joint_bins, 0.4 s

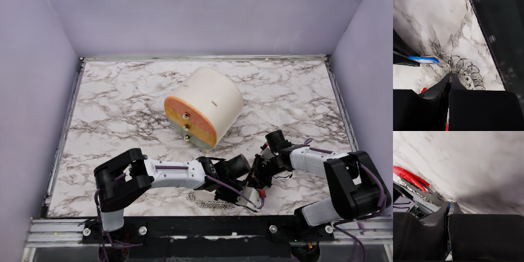R joints 17 84 28 -22 -35 43, 151 -132 16, -2 61 -80, -39 -74 -55, 3. L joints -71 105 63 -19 19 42, 103 -88 31, -16 -54 -83, -89 44 -11, 3. Camera -164 38 965, 49 0 -87, -1 -100 0

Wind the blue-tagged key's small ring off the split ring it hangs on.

128 128 127 129 127 129 0 132 126 120 139 137 128 0
